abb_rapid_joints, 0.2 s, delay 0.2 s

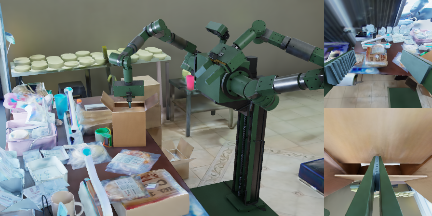R joints 29 111 -48 -48 142 95 -25, 471 -115 212, -12 -38 -92, 96 -29 -1, 0. L joints -126 27 69 -136 -110 74 -53, 342 478 505, 79 0 -62, 2 -100 2, 86. Camera 946 1676 868, -32 -88 -34, -94 34 0
T_ROB_R: MoveAbsJ [28.7,111.1,-47.8,-48.4,141.5,95.5,-25.0], vmax, fine, tool0;
T_ROB_R: g_MoveTo 0.0;
T_ROB_L: MoveAbsJ [-125.6,26.6,68.5,-135.5,-110.4,74.5,-53.0], vmax, fine, tool0;
T_ROB_L: g_MoveTo 86.0;

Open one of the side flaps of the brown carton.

T_ROB_R: MoveAbsJ [30.1,107.9,-44.3,-50.7,137.6,99.6,-24.7], vmax, fine, tool0;
